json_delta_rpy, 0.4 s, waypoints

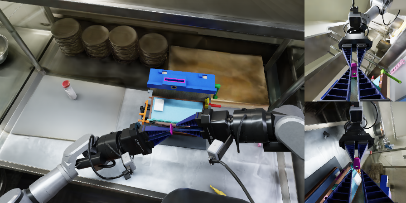R 366 20 258, -5 88 -47, 30 47 83, 20. L 349 52 247, 21 -89 41, -31 -46 -83, 14. Camera 95 54 851, 50 10 -86, 19 -98 0

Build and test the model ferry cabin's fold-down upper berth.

{"right": {"position": {"x": 0.5, "y": 1.8, "z": -1.7}, "rotation": {"roll": 0.0, "pitch": 0.1, "yaw": 0.0}, "grip": 0.39}, "left": {"position": {"x": -0.1, "y": 0.0, "z": 0.2}, "grip": 0.00}}
